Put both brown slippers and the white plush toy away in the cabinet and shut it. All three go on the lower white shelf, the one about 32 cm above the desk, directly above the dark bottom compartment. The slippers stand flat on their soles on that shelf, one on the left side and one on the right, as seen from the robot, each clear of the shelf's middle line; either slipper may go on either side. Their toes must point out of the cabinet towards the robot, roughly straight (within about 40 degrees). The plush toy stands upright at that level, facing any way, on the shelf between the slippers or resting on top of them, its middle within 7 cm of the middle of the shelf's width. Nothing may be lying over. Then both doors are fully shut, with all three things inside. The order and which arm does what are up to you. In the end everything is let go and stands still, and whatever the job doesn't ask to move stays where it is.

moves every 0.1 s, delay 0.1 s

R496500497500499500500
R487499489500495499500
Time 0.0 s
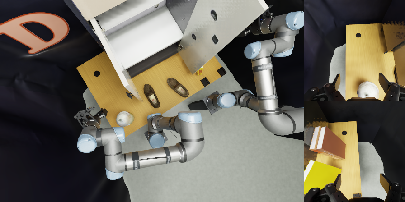C586 R643720382475589539586502550088 L413718249477588542587500550087

R472497476500490499500
R456496460500484498500
R443496442499477497500
R435497425499471496500
R433500409499465495500
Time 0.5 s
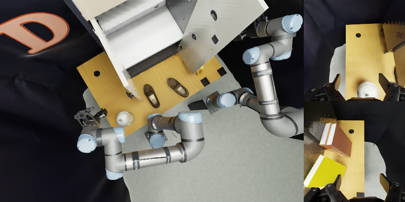C586 R633719373471589535580501560088 L413718249477588542587500550087

R438504396500461495500
R447509387501457494500
R460514383501455494500
R475520385502453494500
R489525391502453494500
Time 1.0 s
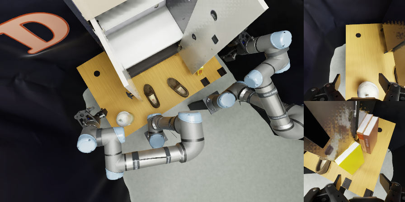C586 R614721342465591522549498587088 L413718249477588542587500550087

R502530402502453494500
R512533415503455495500
R519534429503458495500
R522534443503462496500
R522532457503467497500
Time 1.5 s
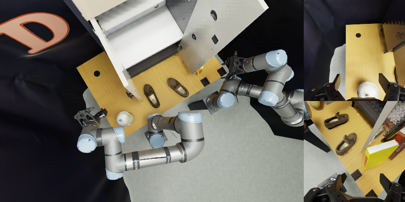C586 R614729313463593507503494600088 L413718249477588542587500550087

R519527469502473498500
R515521480502480498500
R510513488501488499500
R506508493501493499500
R503504496500496500500
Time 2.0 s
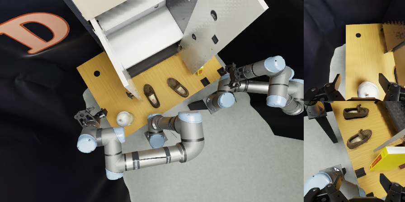C586 R619736304465594499477492597088 L413718249477588542587500550087

R501502498
hold
hold
hold
hold
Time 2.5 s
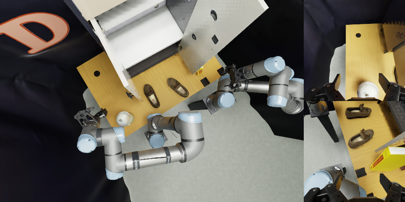C586 R620737303465594498475492596088 L413718249477588542587500550087

hold
hold
hold
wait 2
R497501501500501499500
R486503500498503497500
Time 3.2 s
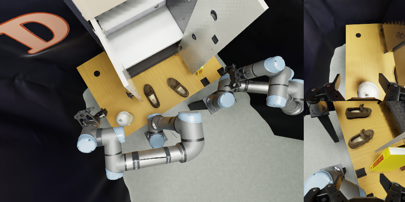C586 R620737303465593498475492596088 L413718249477588542587500550087

R470507500495507493500
R451514498492511489500
R432524495489515484500
R416536491487519479500
R406550486487523475500
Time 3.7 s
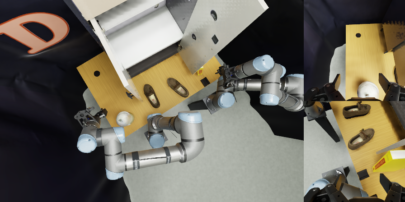C586 R609740303472596495482500598088 L413718249477588542587500550087

R401565481488526472500
R402580476490528470500
R427566479493522476500
R433575476495523475500
R441582473497523475500
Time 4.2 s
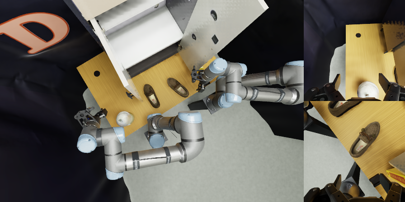C586 R581758298497599487510513599088 L413718249477588542587500550087

R446591470499524474500
R453595469500524473500
R464591470502522475500
R475579474503518479500
R484560480503513484500
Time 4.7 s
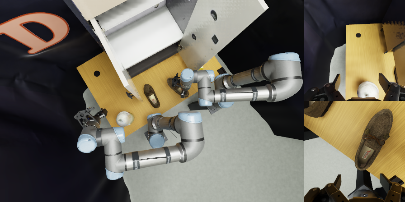C586 R565784290520597484536508593088 L413718249477588542587500550087

R491540487502508490500
R496523492501505494500
R498512496500503497500
R499506498
R500503499
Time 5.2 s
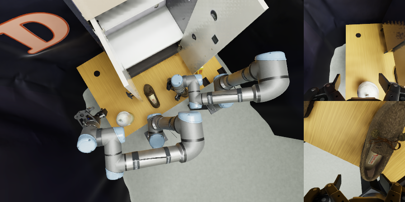C586 R562796286529594483545502589088 L413718249477588542587500550087

hold
hold
hold
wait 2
R499504504501503500460
R499508507501507499460
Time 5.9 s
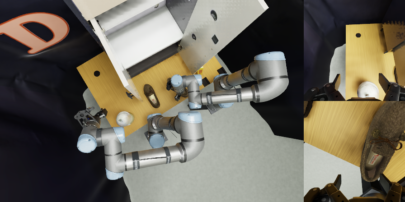C586 R562797285529594483546502589088 L413718249477588542587500550087

R499513511501510499460
R499514512501511499490
R501517509501510499468
R502519506501508499483
R503522503501506499495
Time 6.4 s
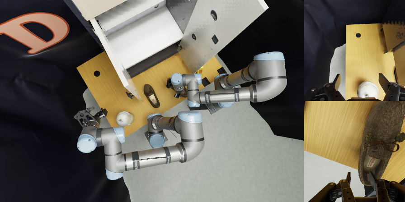C586 R562800288528594481554501584048 L413718249477588542587500550087

R504523502501505499495
R504521501500503499500
R504521500
R504522499500502500500
R504522498
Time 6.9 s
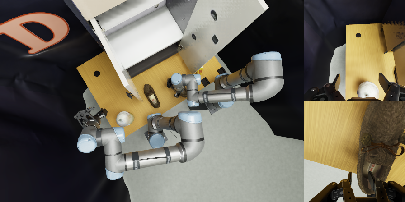C586 R563807289528594480558500582043 L413718249477588542587500550087

R505523498
R504519497
R504515497
R503510498500500500460
R502506499500500500460
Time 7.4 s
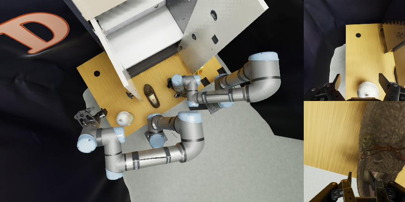C586 R564813288528594480559500581043 L413718249477588542587500550087

R501503499500500500460
R500502499
R500501499500500500471
R500501499500500500481
R500500500500500500483
